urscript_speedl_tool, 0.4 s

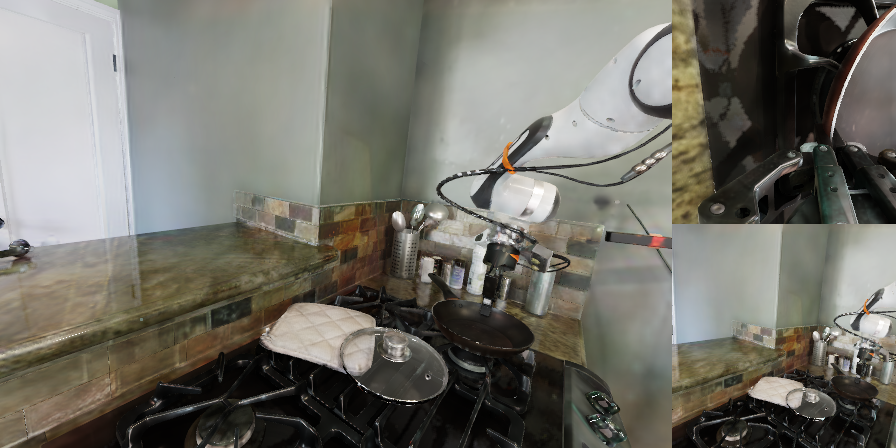R 391 317 646, -30 89 -35, -56 -47 -69, 4. Camera 400, 1 19 98, 100 -7 0

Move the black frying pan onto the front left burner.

speedl(in_tool([0.000, 0.050, -0.093, 0.00, 0.00, 0.00]), a=5)
rq_move(255)
